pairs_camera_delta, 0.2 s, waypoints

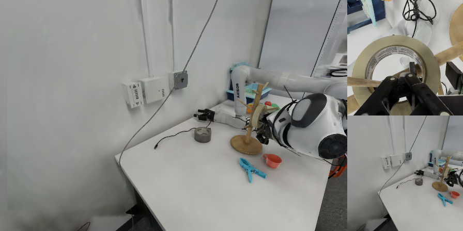R 412 49 684, 5 -9 99, -26 96 10, 47. Camera 534, -5 -88 -46

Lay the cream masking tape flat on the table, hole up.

position x=+0 y=+0 z=+0 rotation rx=-0.2 ry=+0.0 rz=+0.0 grip=-44
